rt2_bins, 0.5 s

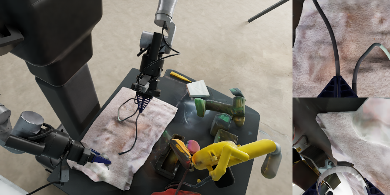R 235 -206 69, 74 23 -64, -68 32 -67, 52. L 256 30 91, 6 -68 -73, -100 -9 1, 4. Camera 494 -397 804, -27 55 -79, 90 44 0

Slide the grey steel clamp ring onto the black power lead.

0 128 128 128 127 128 128 229 128 128 128 128 128 128 255
